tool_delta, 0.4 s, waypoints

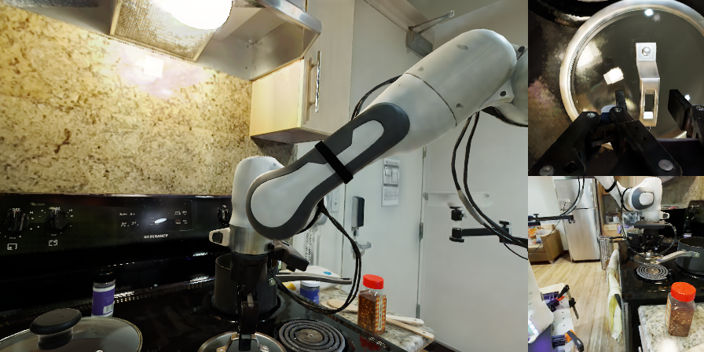R -24 302 524, -1 100 0, 17 0 -99, 46. Camera 336, 0 -2 100, 100 -5 0

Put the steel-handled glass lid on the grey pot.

R500502501500500500460
